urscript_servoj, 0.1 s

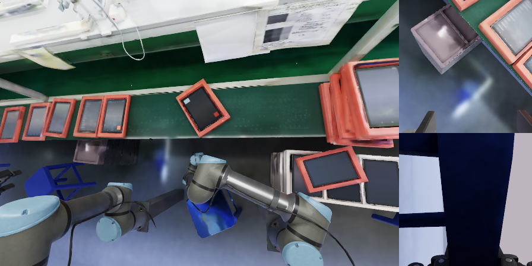R joints -21 -183 -63 -113 151 91, 74 64 -313, -99 -15 0, 1 -1 100, 42. L joints 0 -80 -100 -86 72 41, 216 837 336, 34 7 -94, 71 -67 20, 88. Camera 312 -187 900, 19 23 -95, 3 -97 -23
servoj([-0.3742, -3.1889, -1.0958, -1.9746, 2.6360, 1.5865]) # right
rq_move(134) # right
servoj([0.0009, -1.3965, -1.7454, -1.5034, 1.2559, 0.7181]) # left
rq_move(0) # left

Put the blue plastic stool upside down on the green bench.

servoj([-0.3739, -3.1563, -1.1289, -1.9744, 2.6360, 1.5865]) # right
rq_move(250) # right
